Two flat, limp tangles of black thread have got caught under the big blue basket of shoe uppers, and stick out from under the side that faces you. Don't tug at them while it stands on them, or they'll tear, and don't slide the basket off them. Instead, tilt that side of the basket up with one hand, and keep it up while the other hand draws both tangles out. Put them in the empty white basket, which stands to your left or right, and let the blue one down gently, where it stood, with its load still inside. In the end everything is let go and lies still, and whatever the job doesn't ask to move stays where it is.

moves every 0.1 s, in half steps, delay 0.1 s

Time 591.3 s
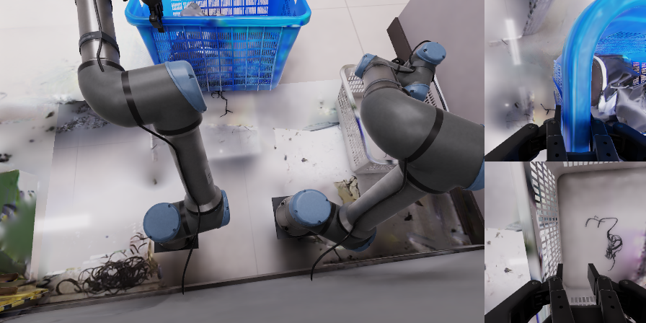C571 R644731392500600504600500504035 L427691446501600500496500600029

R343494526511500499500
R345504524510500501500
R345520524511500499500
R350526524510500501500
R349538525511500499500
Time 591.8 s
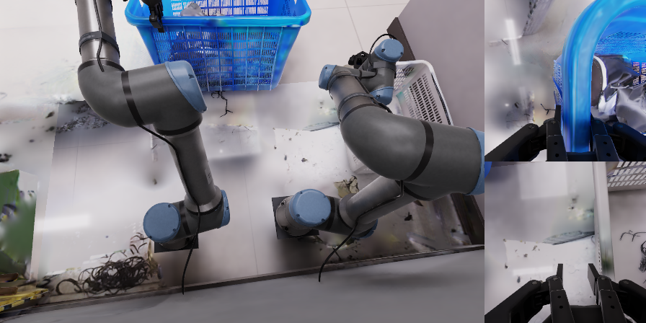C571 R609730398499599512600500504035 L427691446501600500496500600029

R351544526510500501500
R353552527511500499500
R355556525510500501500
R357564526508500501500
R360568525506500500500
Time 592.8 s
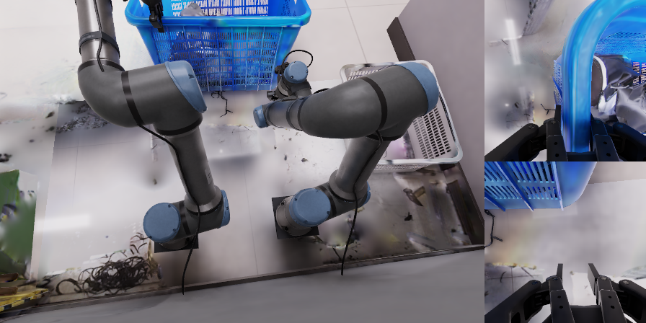C571 R545756411498596527600501504035 L427691446501600500496500600029

R365578528511500499500
R365578528508500501500
R366578526508500501500
R368578527508500501500
R368578527511500499500
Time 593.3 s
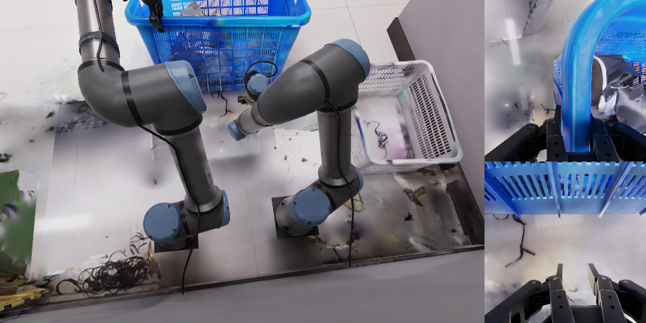C571 R514773418498594534600500504035 L427691446501600500496500600029

R378580528509502499500
R387582527508502501500
R419576523
R444568518504500499500
R474556515
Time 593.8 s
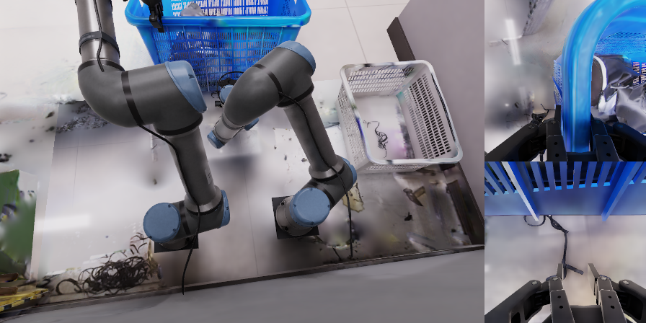C571 R489790424498592540600501504035 L427691446501600500496500600029

R484550512
R496532507
R499516502
R503504499
R503504499
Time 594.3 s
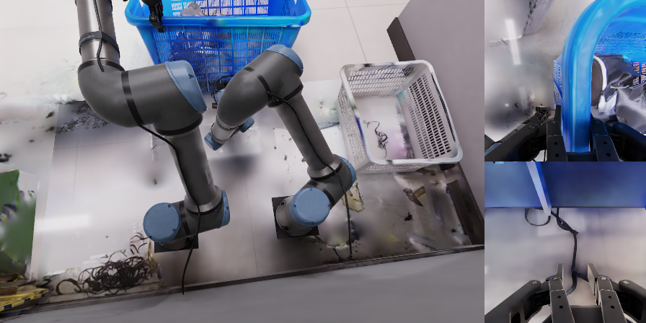C571 R486798426499591541600500504035 L427691446501600500496500600029

R503504499
R503504499
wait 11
R500502500
R500504500
R500506500
hold
R497502501
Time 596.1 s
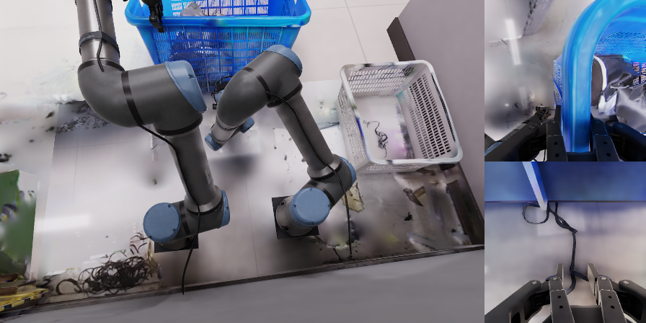C571 R487799426499591541600500504035 L427691446501600500496500600029

R497502501
R497504501
R497504501
R497504501
R497504501
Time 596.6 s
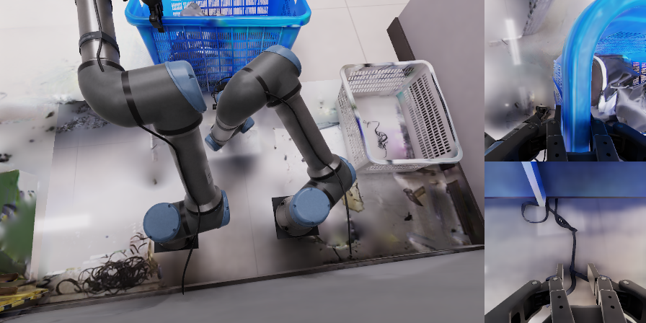C571 R487800426499591541600500504035 L427691446501600500496500600029

R497504501
R500500500
hold
R501498498
R500496500
R500494500
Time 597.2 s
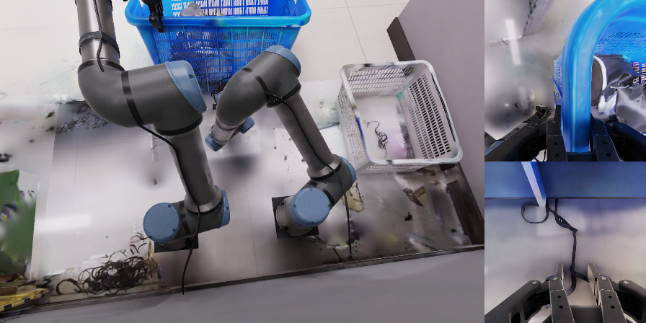C571 R487800426499591541600500504035 L427691446501600500496500600029

R499496502
R497496501500500500466
R497496501500500500466
R497496501500500500466
R500498500500500500481
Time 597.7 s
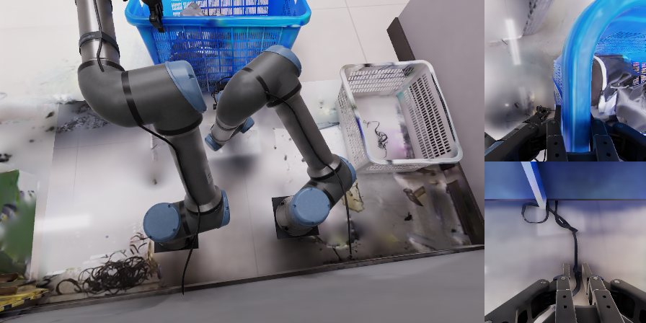C571 R487799426499591541600499504015 L427691446501600500496500600029

R498498499500500500489
R498498499500500500489
R498498499500500500489
hold
R502486492
R505474483497500501490
R514458469
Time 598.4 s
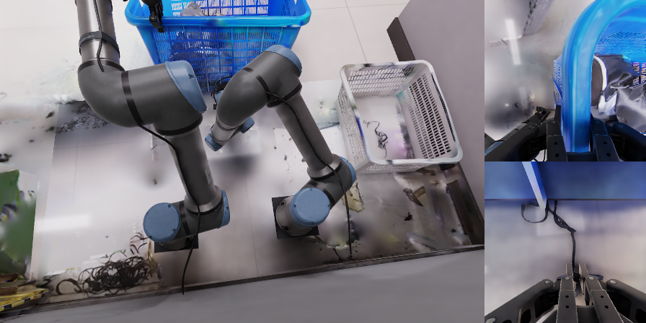C571 R487798425499591541600499504011 L427691446501600500496500600029

R519452460494500500490
R531440449494500500490
R537430443492500499490
R550422442492500499490
R556420449490500499490
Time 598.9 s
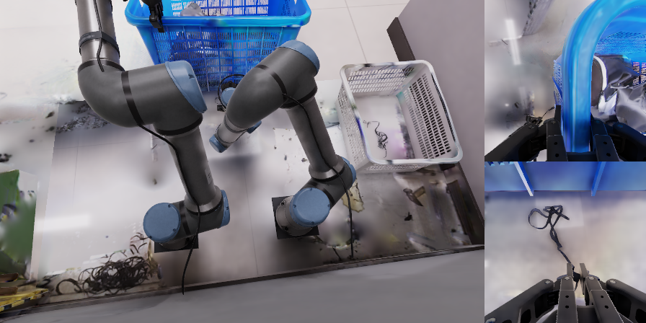C571 R493786415499593536600499504011 L427691446501600500496500600029

R577410462489500501490
R592404468489500501490
R607396480489500501490
R611396487490500499490
R616396493489500501490
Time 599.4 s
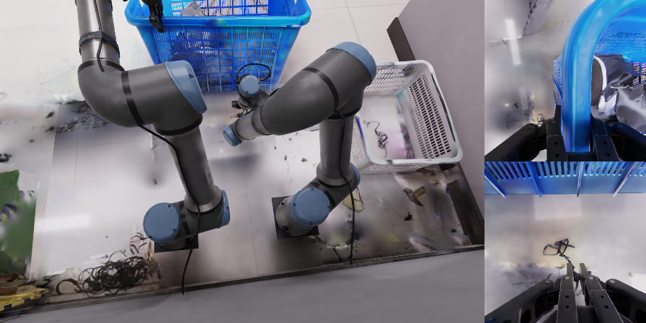C571 R513765407499596528600500504011 L427691446501600500496500600029

R616396491489500501490
R614398490487500500490
R614396492488500498490
R614396492488500498490
R614396492489500501490
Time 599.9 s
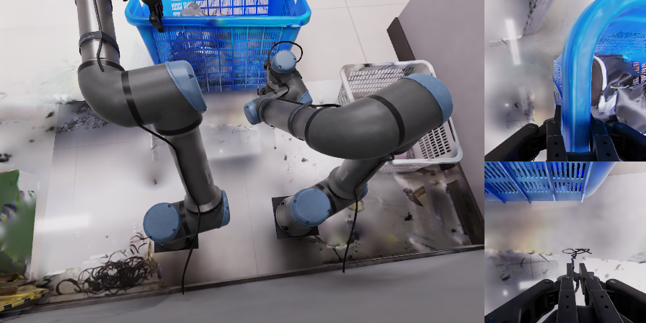C571 R539741405500598519600499504011 L427691446501600500496500600029

R614394492489500501490
R616396493489500501490
R619398494490500499490
R621404496490500499490
R625412498490500499490
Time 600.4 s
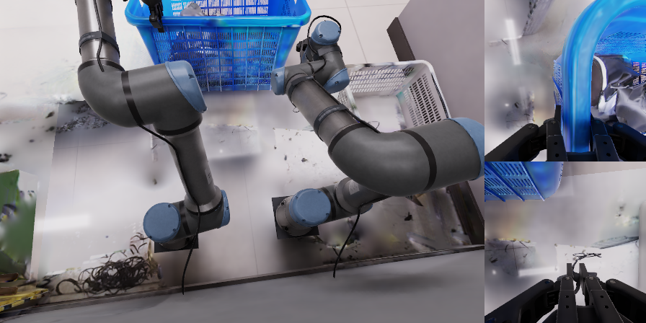C571 R565718403500600510600499504011 L427691446501600500496500600029

R630416499489500501490
R634424501489500501490
R638430502487500500490
R643444506492500499490
R646452511
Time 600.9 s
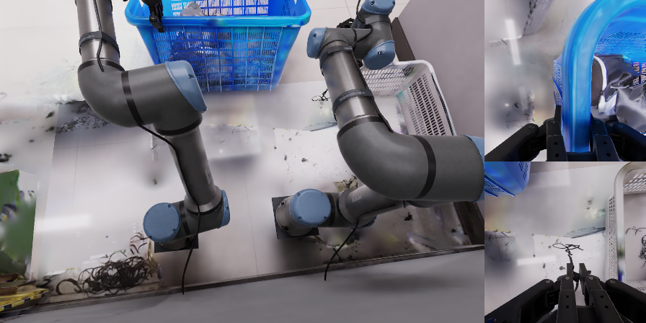C571 R595700402500600501600500504011 L427691446501600500496500600029

R651468514
R652476517
R653494519
R653502521
R648528524
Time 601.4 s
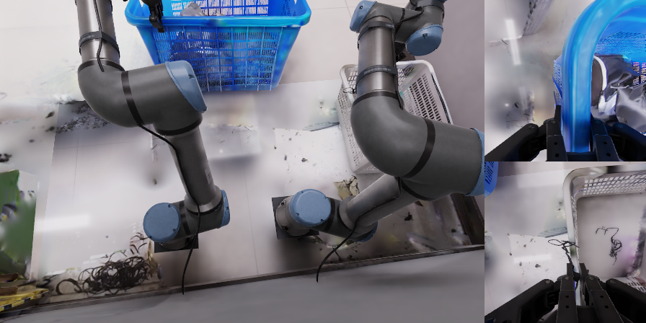C571 R629694406501600501600499504011 L427691446501600500496500600029

R644546523
R621586522
R603608520
R563638518
R540648513
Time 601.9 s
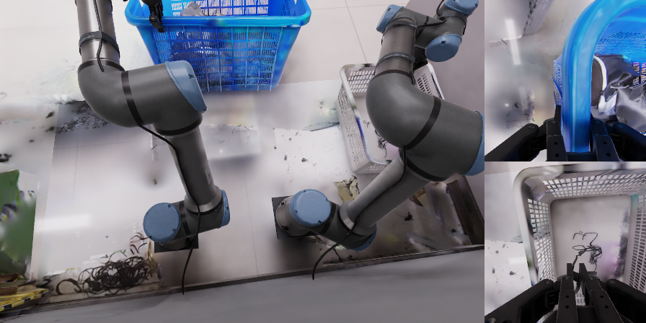C571 R657709411501600501600499504011 L427691446501600500496500600029

R516658509
R508658507
R505658506
R505656506
R504652495
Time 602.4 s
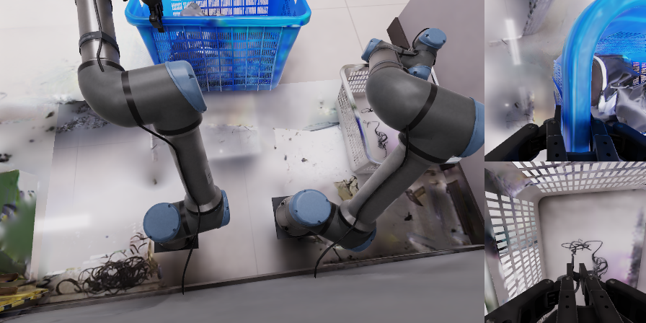C571 R661744413501600501600499504011 L427691446501600500496500600029

R505648485
R506618462
R508594448
R508560427 L500510487503500499490
R507546418 L502520473506500500490
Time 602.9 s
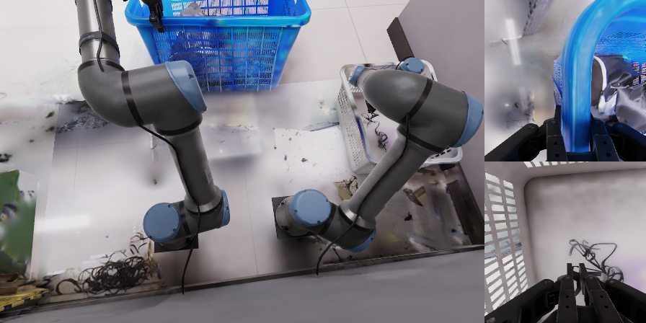C571 R662771407501600501600499504011 L427691446501600500496500600029

R505530424 L503534457510500501490
R507522437 L503540451514500502490
R508518450 L502548446515500500490
R507516452 L502548446515500500490
R504516455 L503548451515500500490
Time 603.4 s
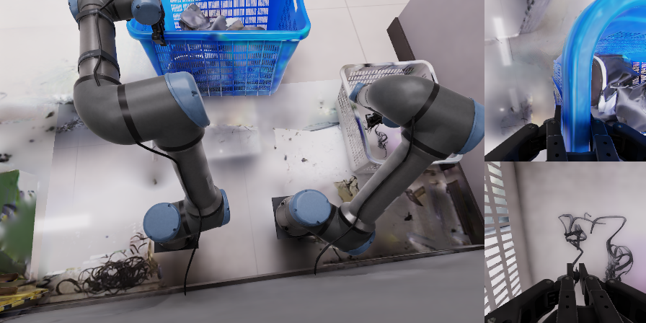C571 R663778392500600500600500504011 L428699436500600509496491600029

R504516455 L503548451514500502490
R504516455 L502548454514500502490
R506516454 L501546456512500502490
R506516454 L500538466510500501490
R506516454 L500532475508500501490
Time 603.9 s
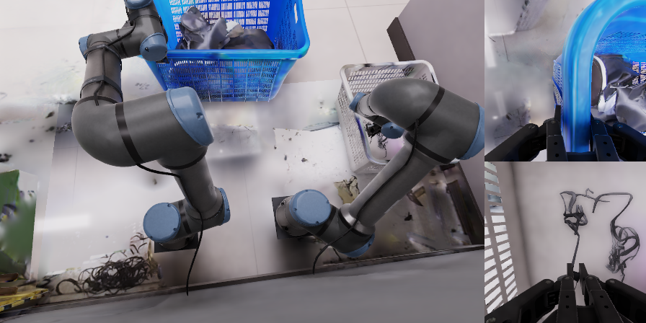C571 R664781381500600500600500504011 L429710426499598520496480598030

R505514458500500500524 L499524483506500500490
R504514461500500500524 L499522485506500500490
R503508476500500500524 L500518487
R501502490500500500514 L500518487
L499516489502500501490
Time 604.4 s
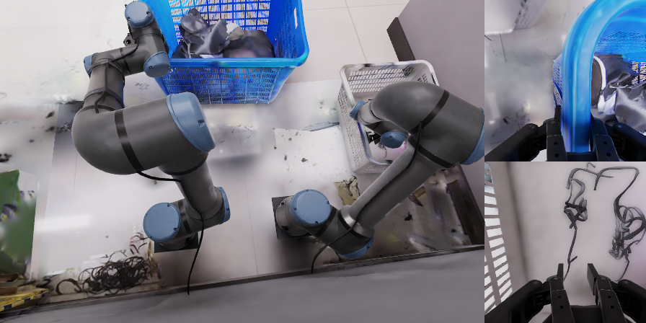C571 R664784373500600500600500504034 L429715422499597525496475597030

L500518487504500501490
L501512492
L499506497
L500504500
hold
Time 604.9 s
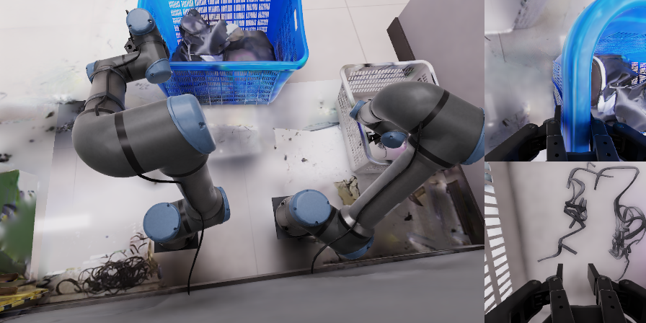C571 R664784373500600500600500504035 L429717420499596527497473596030

hold
hold
hold
hold
hold
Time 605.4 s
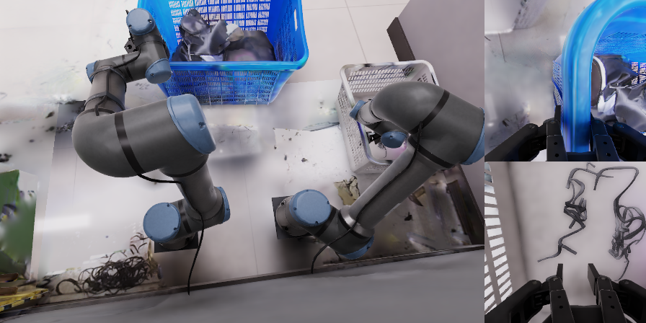C571 R665784373500600500600500504035 L429717420499596527497473596030

hold
hold
hold
hold
hold
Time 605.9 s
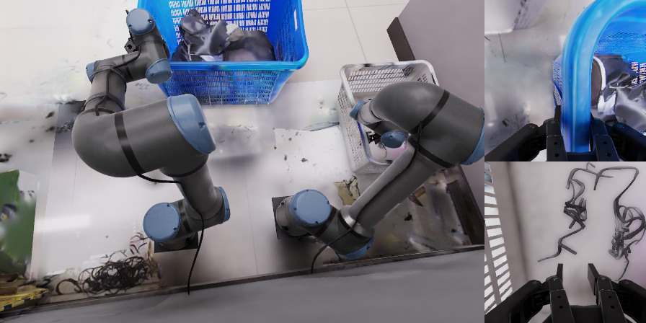C571 R665784373500600500600500504035 L429717420499596527497473596030

hold
hold
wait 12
R502484501 L500504500498500499536
R501470503 L500504500498500499536
R502438507500500500506 L500504500498500499536
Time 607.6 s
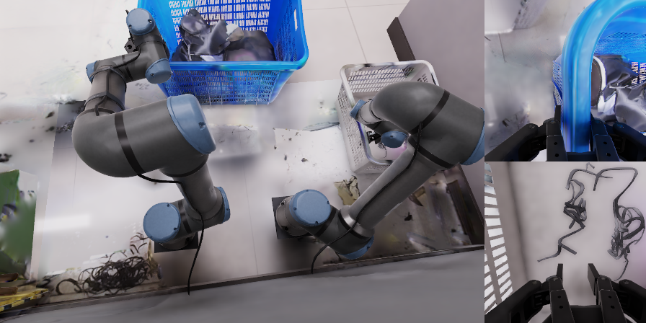C571 R665783373500600500600500504035 L429717420499596527497473596034

R501420509500500500506 L501506496498500499528
R501386515500500500512 L501488492498500499516
R501372517500500500507 L500470487
R500360519500500500513 L501430477
R501360517500500500507 L500404468
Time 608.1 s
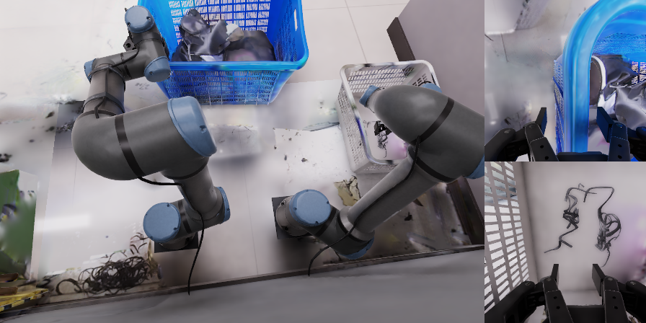C571 R665760376500600500600500504046 L429714419499597526497474596066

R501360517500500500513 L501388458
R501360517500500500506 L500392454
R500378515500500500510 L502416461
R500394513500500500505 L501438469
R499426510500500500506 L500470485
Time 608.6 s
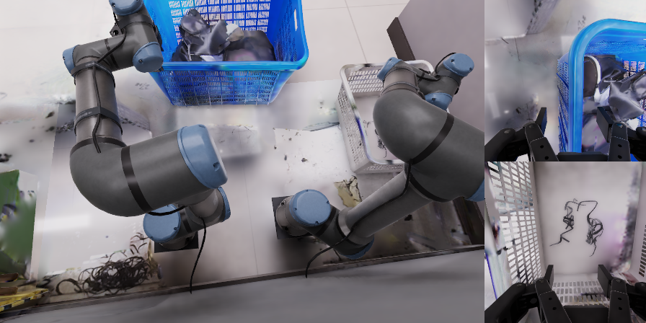C571 R666730380501600500600499504061 L430692410499597526497474596066

R499444508 L498484493
R499474504
R499488502
hold
hold
